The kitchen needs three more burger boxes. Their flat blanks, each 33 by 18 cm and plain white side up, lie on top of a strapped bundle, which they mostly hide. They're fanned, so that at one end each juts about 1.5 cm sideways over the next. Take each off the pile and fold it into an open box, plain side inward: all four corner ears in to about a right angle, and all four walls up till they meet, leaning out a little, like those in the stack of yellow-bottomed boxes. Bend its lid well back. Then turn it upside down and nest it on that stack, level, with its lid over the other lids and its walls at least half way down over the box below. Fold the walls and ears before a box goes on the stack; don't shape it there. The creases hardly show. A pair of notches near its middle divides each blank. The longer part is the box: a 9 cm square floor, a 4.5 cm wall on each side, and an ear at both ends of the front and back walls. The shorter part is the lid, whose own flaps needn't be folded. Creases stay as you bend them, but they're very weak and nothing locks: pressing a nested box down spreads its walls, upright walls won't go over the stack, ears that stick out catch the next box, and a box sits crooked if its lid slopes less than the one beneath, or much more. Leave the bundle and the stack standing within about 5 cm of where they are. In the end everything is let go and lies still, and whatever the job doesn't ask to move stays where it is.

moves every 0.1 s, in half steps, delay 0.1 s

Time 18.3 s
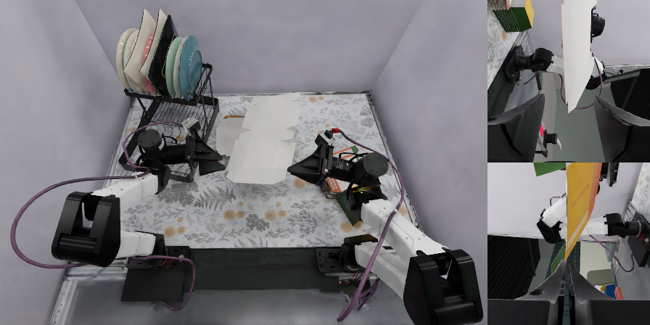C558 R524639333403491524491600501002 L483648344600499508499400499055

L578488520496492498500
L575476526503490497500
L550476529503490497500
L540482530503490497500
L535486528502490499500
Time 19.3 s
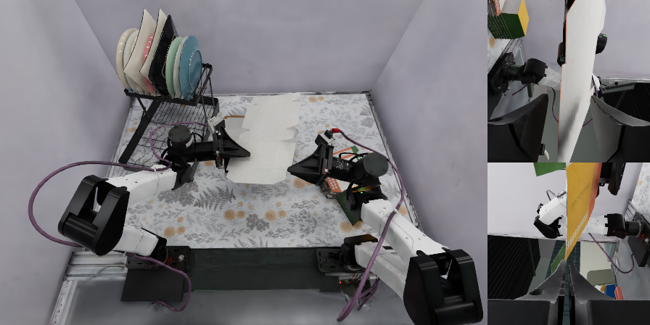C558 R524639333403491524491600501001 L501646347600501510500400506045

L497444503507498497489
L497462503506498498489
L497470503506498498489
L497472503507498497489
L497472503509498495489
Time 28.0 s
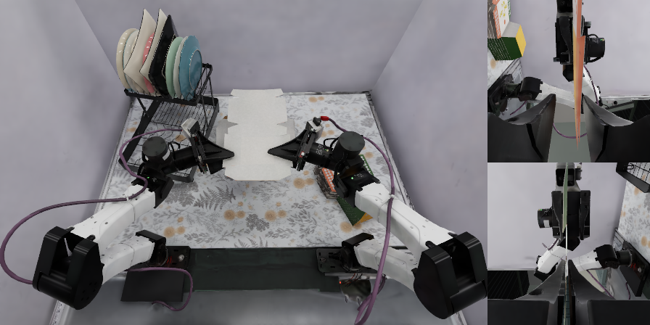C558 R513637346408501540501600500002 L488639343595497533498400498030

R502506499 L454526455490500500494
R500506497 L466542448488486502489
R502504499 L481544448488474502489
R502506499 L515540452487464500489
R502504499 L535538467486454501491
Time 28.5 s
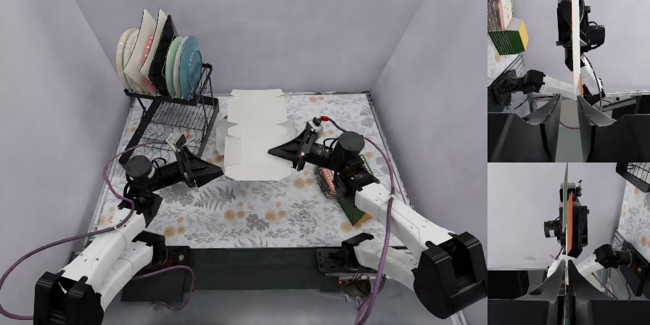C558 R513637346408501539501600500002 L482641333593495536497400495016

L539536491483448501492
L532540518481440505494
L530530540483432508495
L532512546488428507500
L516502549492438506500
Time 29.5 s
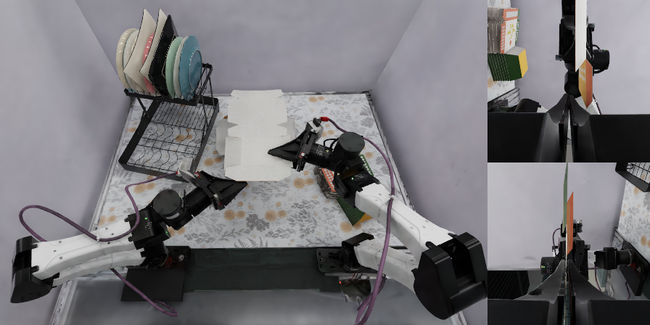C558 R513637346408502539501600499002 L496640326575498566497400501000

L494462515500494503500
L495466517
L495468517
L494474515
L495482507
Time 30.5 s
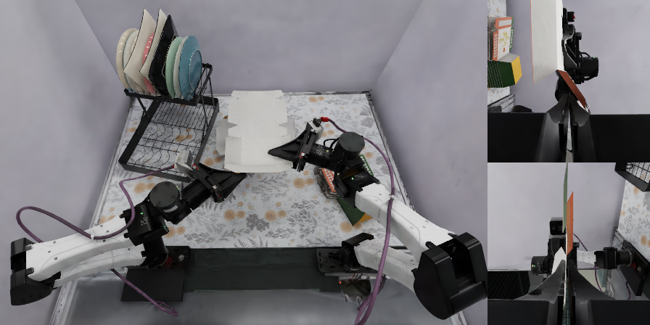C558 R513638346408502540502600499002 L496634329573499568498400501000

L497488503
L497494503
L497496500
hold
hold
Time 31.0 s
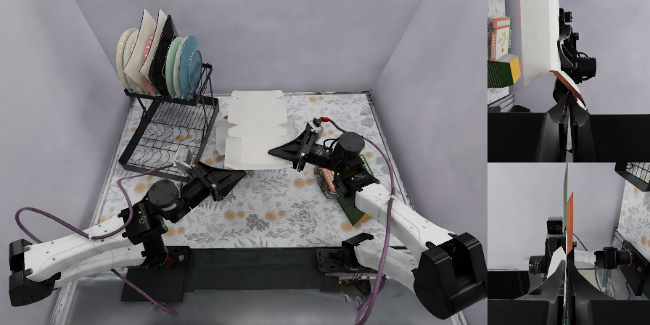C558 R513638346408502540502600499002 L496633329573499568498400501000

hold
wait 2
L498492507499494498500
L494484512497490497500
L494480518497490497500
L495484522497492497500
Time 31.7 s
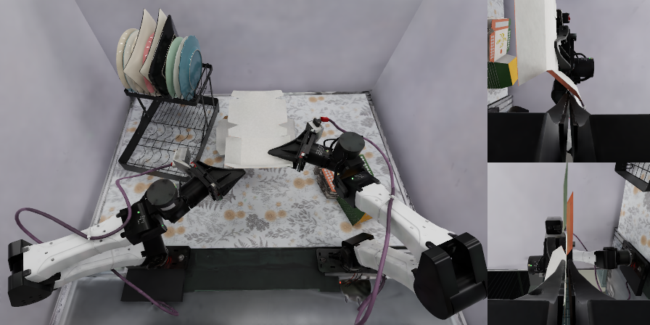C558 R513638346408502540502600499002 L495631329572498569497400500000

L498496520497494500500
L501506517496496501500
L497508503
L492506491
L469516484496502501500
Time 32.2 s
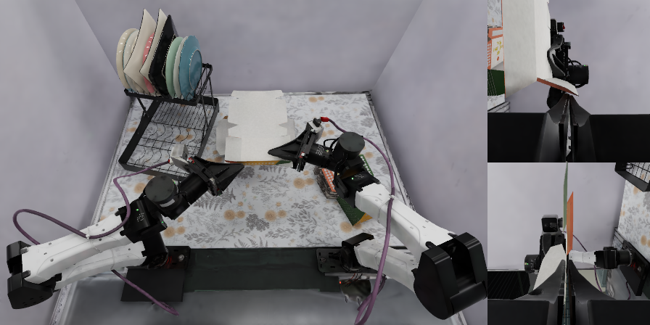C558 R513638346408502540502600499002 L494629332570498571497400500000

L451526481496504501500
L459530484
L475550497494508505500
L496574508490514510500
L508580522489512514500
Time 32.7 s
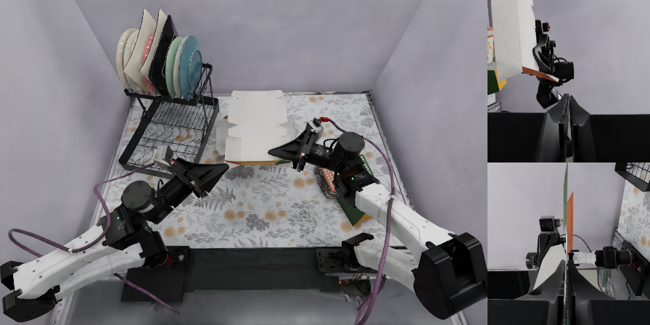C558 R513638346408502540502600499002 L485625330570491571491400496000

L510560522490512510500
L518536516491514505500
L518528519493512503500
L514516514494508499500
L513504510499508496500
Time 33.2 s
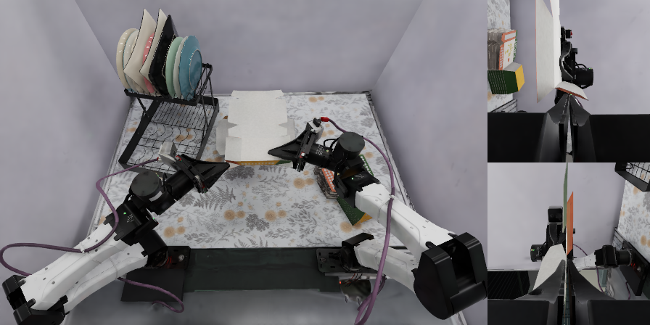C558 R513638346408502540502600499002 L485633335572500570499400502000

L512494508501506494500
L510490512502504493500
L513490516501502494500
L514484514502502493500
L512480511502502493500
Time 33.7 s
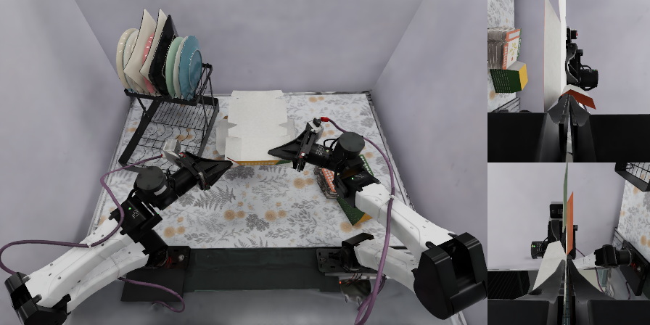C558 R513638346408502540502600499002 L487635338573503568501400503000

L506476508504502492500
L503476503505502491500
L501478502505502491500
L503480500504502492500
L503482500504500492500
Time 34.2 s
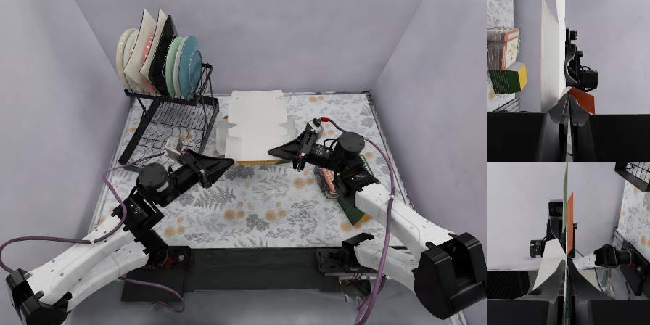C558 R513638346408502540502600499002 L488634339574502568500400503000

L501486502502500493500
L501490502
L501496502
hold
hold
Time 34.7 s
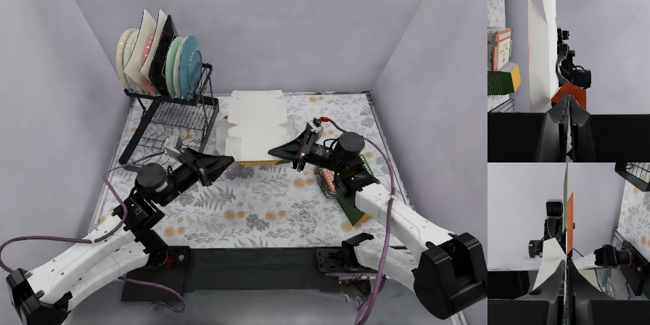C558 R513638346408502540502600499002 L488632339574498568497400501000

L500504500
L500506500
L500506500
L500506500
L500504500
L500504500
L500504500
L492504493
L487504487
L484504490498508501500
L483510495497518503500
L487514500497526505500
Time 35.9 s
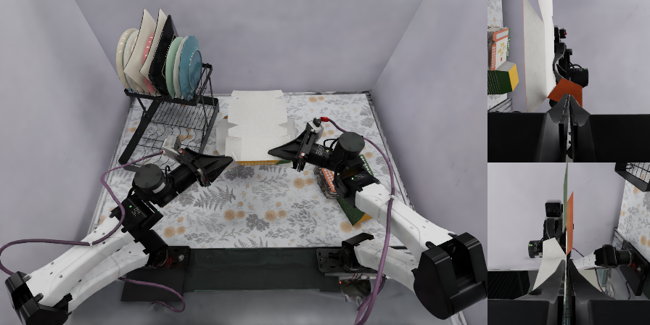C558 R513638346408502540502600499002 L486630338574496567495400500000

L495516497497534505500
L508512491497548503500
L513500487500558500500
L519488485505564496500
L522478477509570495500
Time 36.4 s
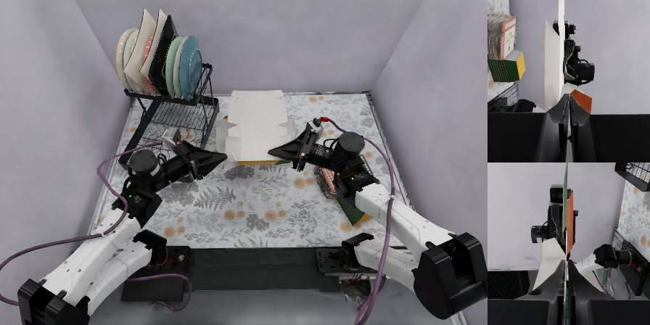C558 R513638346408502540502600499002 L484635343583502555499400506000

L529466463513564494500
L532460456515554493500
L526460459513536494500
L521464472512522496500
L519476485507514497500
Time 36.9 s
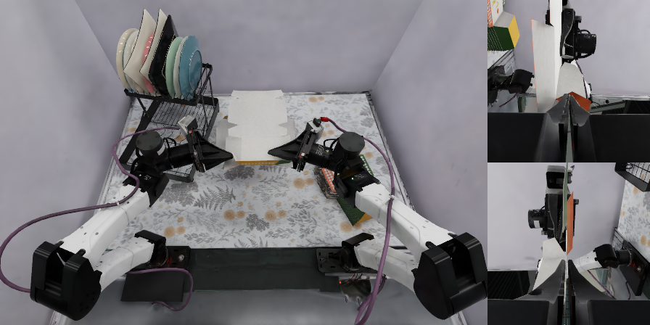C558 R513638346408502540502600499002 L489633341596500529498400506000

L518484493504508499500
L512488496
L509488495
L505490496
L503494497
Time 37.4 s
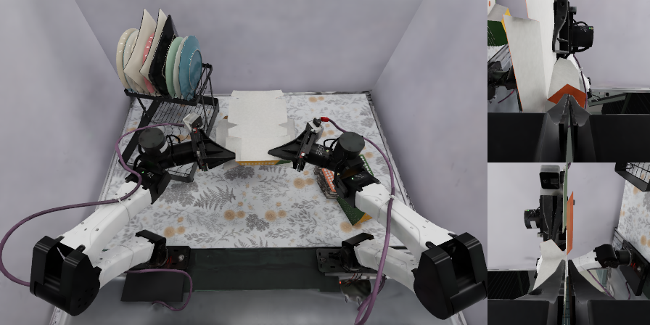C558 R513638346408502540502600499002 L491631340597499525498400504000

L493494495
L484496493
L462504497
L444512501
R503500497 L432530514500508500500
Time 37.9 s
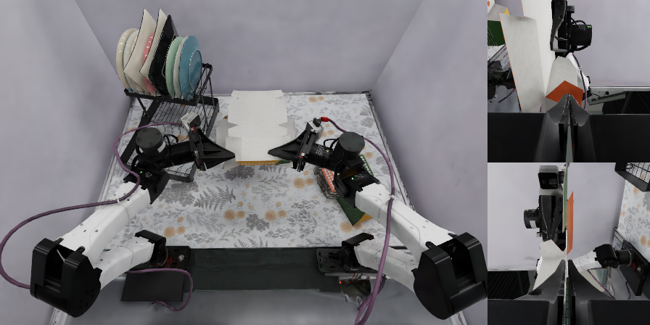C558 R513638346408502540502600499002 L489630340597498525497400502000

R507500497 L430546521497516500500
R507500497 L447550514496520501500
R512500496 L480562514496522501500
R515502493 L510574512496522501500
R517504492 L525576515502522499500
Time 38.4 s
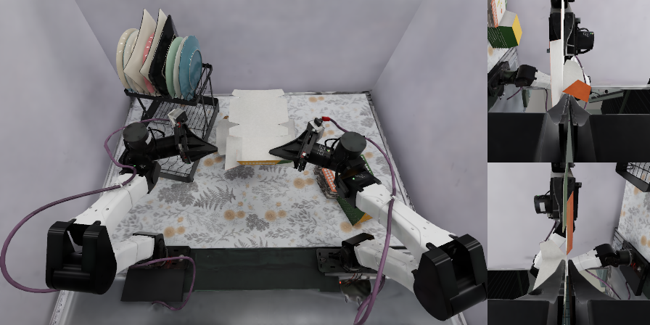C558 R514637346408501540501600500002 L478636348597498522497400503000

R514508491 L522562511500516500500
R515512490 L530542515502512499500
R518514491 L539520517504510499500
R521514491493500498500 L553514527504512499500
R521514491 L560512542503510500500
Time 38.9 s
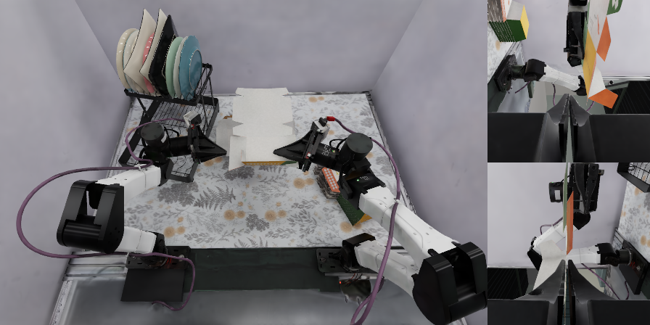C558 R517636345408500540501600501002 L484645352599498512497400505000

R512514493493498498500 L551502559504510499500
R506516495493498498500 L542494571504510499500
R502516496493498498500 L525496557504508499500
R500516497493500498500 L514484527
R502516499493500498500 L506474498
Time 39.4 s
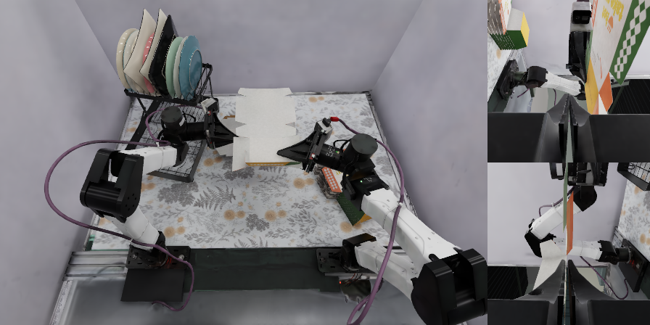C558 R518635344408500540501600502002 L493646364600497506497400503000

R502516499493500498500 L505462491
R502514499 L504452492
R502510499 L504450489
R502504499 L504454489
L504468486494502502500
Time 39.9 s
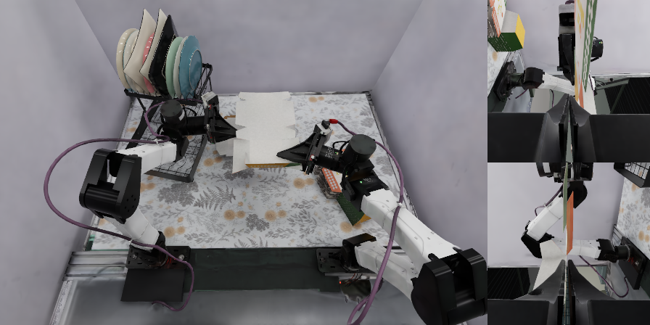C558 R518638344408502539502600498002 L494640365600497505497400501000

L506476488493502503500
L508478488493502503500
L508476488
L511474488
L511476488
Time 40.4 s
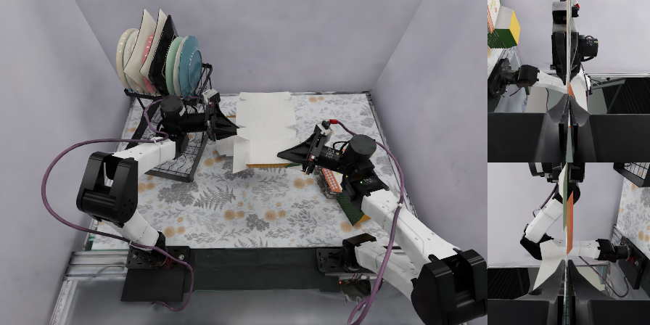C558 R519638343408502539502600499002 L495637364600498503498400504000

L510478490
L508482491
L503486495
L502488496
L502488496
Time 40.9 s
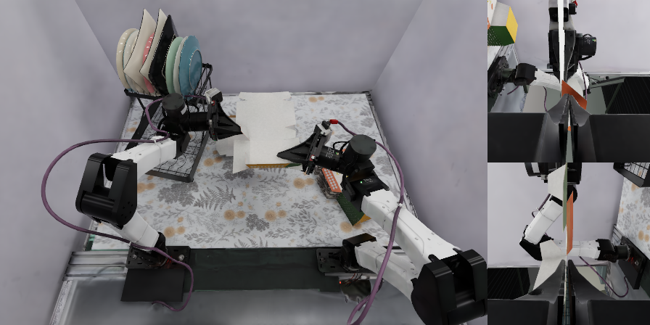C558 R519638343408502539502600499002 L496636363600498502498400505000

L502488496
L502488496
L500490497
hold
hold
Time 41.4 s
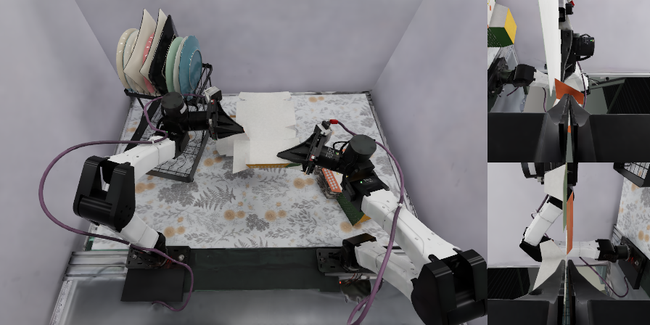C558 R519638343408502539502600499002 L497634363600498503498400503000

L500506503
L500504500
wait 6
L502498496500498500500
L504492492503496500500
L507492492
L509490492
